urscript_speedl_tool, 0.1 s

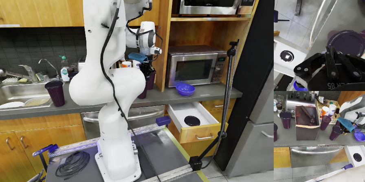R 62 396 906, 1 100 1, -62 0 79, 10. Camera 710, 0 48 88, 100 0 0

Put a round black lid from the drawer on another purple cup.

speedl(in_tool([0.001, -0.001, -0.050, 0.00, 0.00, 0.00]), a=5)
rq_move(182)
